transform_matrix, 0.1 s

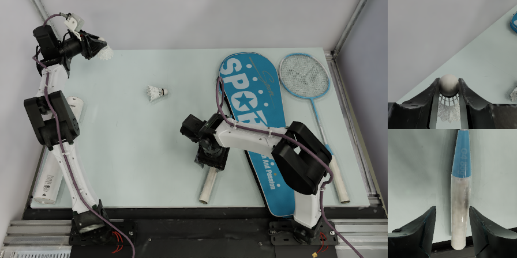R 211 -32 39, 21 -8 -97, -32 -95 1, 45. L 633 358 201, 71 -70 -9, -70 -71 -5, 23. Camera -183 3 947, 51 2 -86, 0 -100 -2
right matrix: 0.923 -0.321 0.213 0.211 -0.310 -0.947 -0.082 -0.032 0.228 0.010 -0.974 0.039; gripper: 0.045
left matrix: 0.028 -0.705 0.709 0.633 -0.098 -0.708 -0.700 0.358 0.995 -0.050 -0.088 0.201; gripper: 0.023

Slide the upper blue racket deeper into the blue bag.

right matrix: 0.921 -0.331 0.206 0.206 -0.319 -0.943 -0.092 -0.038 0.225 0.019 -0.974 0.021; gripper: 0.046
left gripper: 0.012
